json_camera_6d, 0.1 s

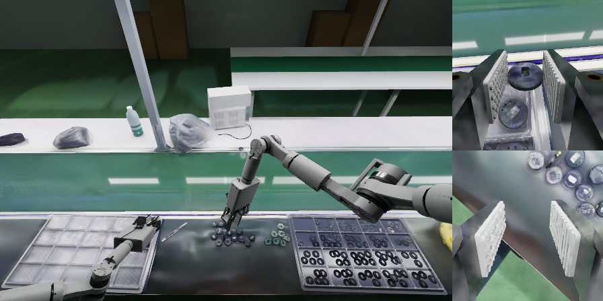R 21 262 766, -21 85 49, 74 -19 65, 34. L -299 281 888, 9 -12 99, 99 7 -8, 27. Base. Camera 875, 0 -74 -68
{"right": {"position": [0.021, 0.262, 0.766], "rotation": [-0.643, -0.497, 0.583, 0.736, -0.189, 0.650], "gripper": 0.034}, "left": {"position": [-0.299, 0.281, 0.888], "rotation": [0.057, -0.990, -0.127, 0.995, 0.067, -0.078], "gripper": 0.027}, "base": [0.000, 0.000, 0.000]}

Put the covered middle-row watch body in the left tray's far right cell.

{"right": {"position": [0.021, 0.262, 0.766], "rotation": [-0.643, -0.497, 0.583, 0.736, -0.188, 0.651], "gripper": 0.034}, "left": {"position": [-0.327, 0.276, 0.891], "rotation": [0.028, -0.988, -0.151, 0.999, 0.035, -0.039], "gripper": 0.023}, "base": [0.000, 0.000, 0.000]}
